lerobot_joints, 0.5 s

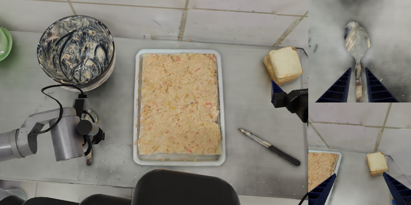R joints -18 -46 -27 -131 -60 90 -81, 442 -311 228, 78 23 -58, 27 -96 -3, 103. L joints -27 75 -37 -142 58 87 13, 239 250 16, 15 3 -99, 14 -99 0, 32. Camera 136 22 1001, 24 3 -97, 14 -99 0
{"right_j1.pos": -18.2, "right_j2.pos": -45.9, "right_j3.pos": -27.1, "right_j4.pos": -130.9, "right_j5.pos": -59.8, "right_j6.pos": 90.2, "right_j7.pos": -81.1, "right_grip.pos": 100, "left_j1.pos": -26.7, "left_j2.pos": 75.3, "left_j3.pos": -37.3, "left_j4.pos": -141.8, "left_j5.pos": 58.1, "left_j6.pos": 87.0, "left_j7.pos": 13.2, "left_grip.pos": 31}

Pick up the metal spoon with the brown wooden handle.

{"right_j1.pos": -18.2, "right_j2.pos": -45.9, "right_j3.pos": -27.1, "right_j4.pos": -130.9, "right_j5.pos": -59.8, "right_j6.pos": 90.2, "right_j7.pos": -81.1, "right_grip.pos": 100, "left_j1.pos": -26.5, "left_j2.pos": 75.1, "left_j3.pos": -37.7, "left_j4.pos": -141.3, "left_j5.pos": 57.4, "left_j6.pos": 86.6, "left_j7.pos": 13.4, "left_grip.pos": 30}
